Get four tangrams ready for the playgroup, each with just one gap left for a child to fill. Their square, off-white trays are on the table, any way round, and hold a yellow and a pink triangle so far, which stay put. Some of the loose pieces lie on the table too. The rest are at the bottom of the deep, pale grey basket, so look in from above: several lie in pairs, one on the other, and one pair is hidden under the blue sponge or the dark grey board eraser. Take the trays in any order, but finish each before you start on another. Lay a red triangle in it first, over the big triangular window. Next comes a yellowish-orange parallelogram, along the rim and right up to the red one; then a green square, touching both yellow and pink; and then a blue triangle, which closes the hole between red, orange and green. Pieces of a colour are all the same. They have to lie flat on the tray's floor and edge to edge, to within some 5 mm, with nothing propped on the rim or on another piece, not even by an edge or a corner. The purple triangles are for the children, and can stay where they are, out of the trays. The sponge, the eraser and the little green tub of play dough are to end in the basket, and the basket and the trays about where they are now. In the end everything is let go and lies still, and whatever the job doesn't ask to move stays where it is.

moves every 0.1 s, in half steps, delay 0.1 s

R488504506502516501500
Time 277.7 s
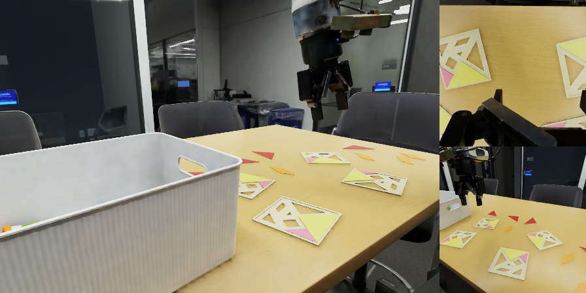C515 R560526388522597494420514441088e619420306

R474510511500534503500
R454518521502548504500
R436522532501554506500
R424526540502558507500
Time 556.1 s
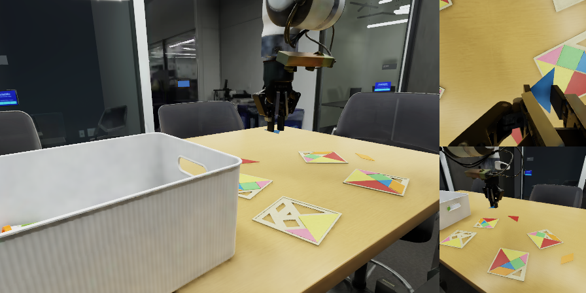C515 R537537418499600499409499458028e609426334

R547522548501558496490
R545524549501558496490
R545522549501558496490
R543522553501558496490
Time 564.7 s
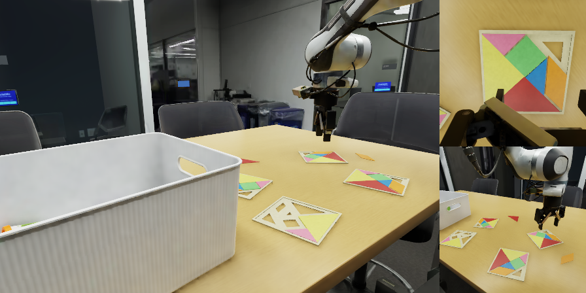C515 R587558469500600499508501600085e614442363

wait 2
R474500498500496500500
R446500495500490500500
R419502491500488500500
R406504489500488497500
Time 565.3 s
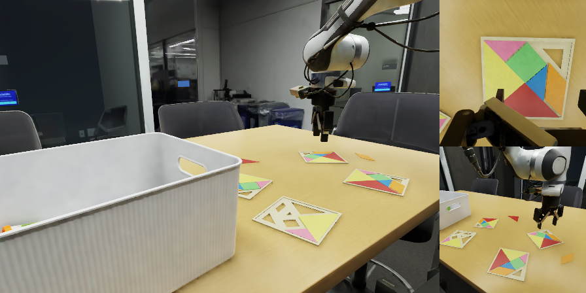C515 R585558469499600499507501600085e614442364

R401506488501488496500
R430504492501492496500
R435504493499494494500
R434504495500496493500
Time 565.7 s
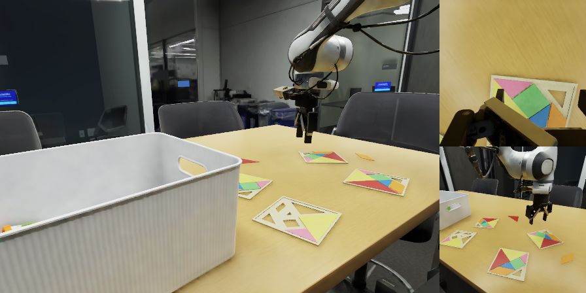C515 R568558466497600499498501600085e609444364

R422506494500496493500
R440506492499498492500
R436508492500498490500
R434508490500496490500
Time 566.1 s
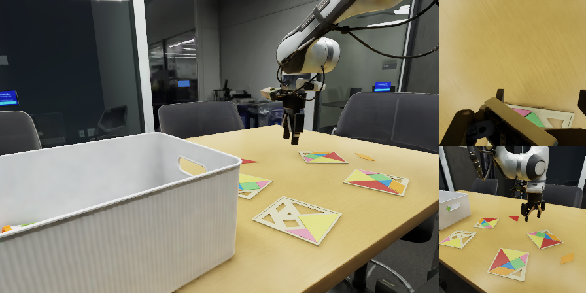C515 R557559465496600500493500600085e606446365

R423508489500494490500
R442506491500498490500
R438508493500498490500
R435510493500496490500
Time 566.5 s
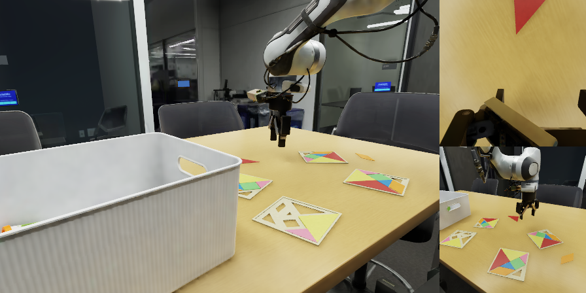C515 R547560464496600500489500599085e602448367

R423514492500494490500
R440512492500498490500
R436516494500498490500
R434518495500496490500
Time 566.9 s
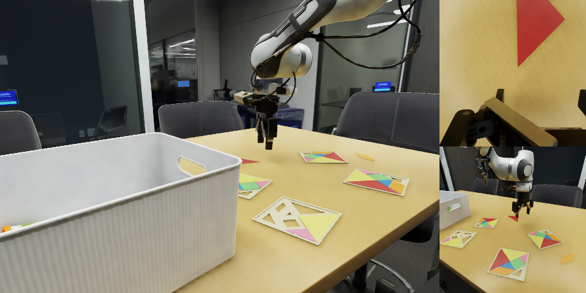C515 R536562462496600500485500599085e598452368

R429520494500496490500
R441516495500498490500
R451522498502500491500
R463526499502502491500
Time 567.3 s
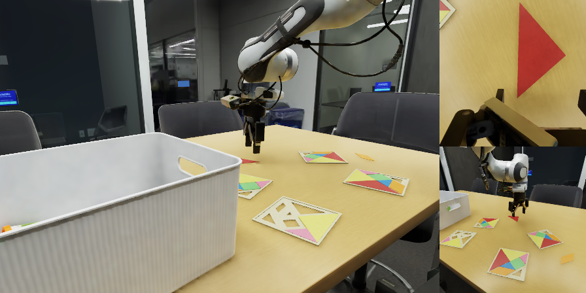C515 R525564461496600499481501598085e593456370

R472526501502504491500
R476524499503504490500
R480520500503504490500
R483516500503504490500
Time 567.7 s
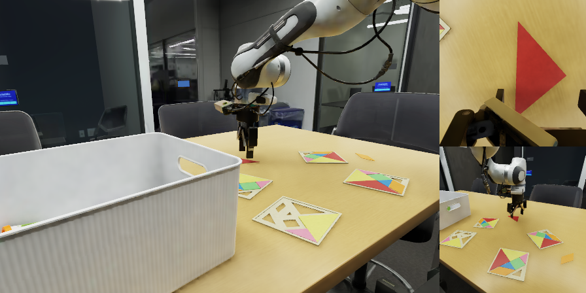C515 R520568460496600498480501598085e590461371

R484512501503504490500
R487510500503504490500
R488510499503504490500
R488510499503504490500
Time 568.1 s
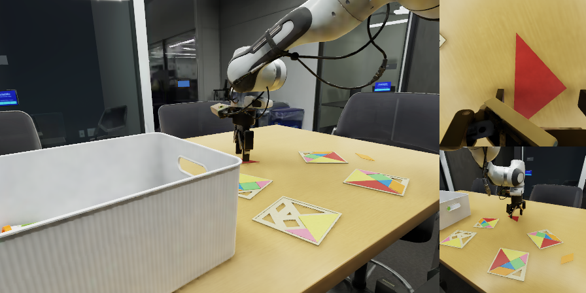C515 R517571460496600499480501598085e589463372

R494506498503504490500
R498502499503504490500
R503500500503504490500
R503498500503504490500
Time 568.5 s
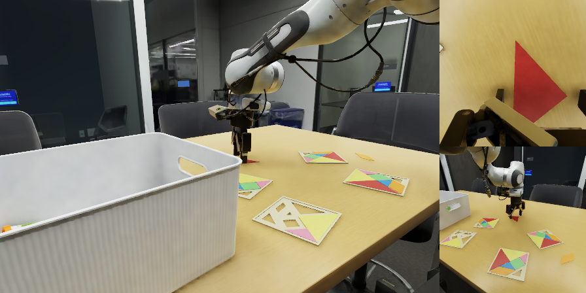C515 R515572460496600499480501598085e587465372

R504498498503504490500
R501498498502504491500
R503500500502502494500
R503500502
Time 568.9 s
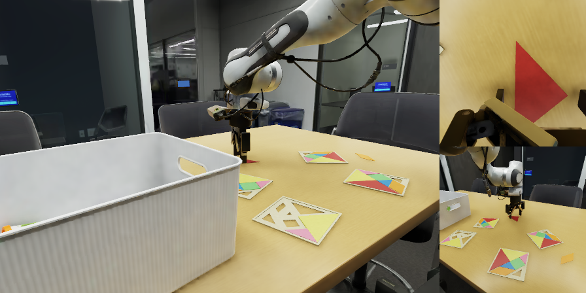C515 R515572460499600499482501598085e587465372

R505502504
R504502501
R503500500
hold
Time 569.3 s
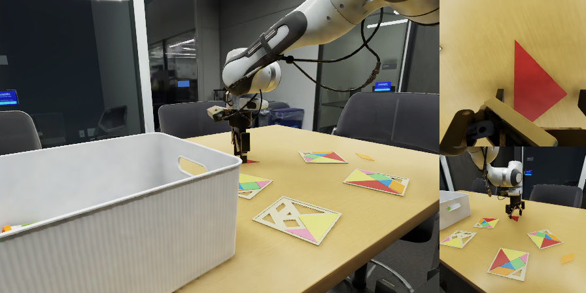C515 R516572460501600500482500598085e586465372

hold
hold
R498498499499500502460
R498498499499500502460
R498498499499500502460
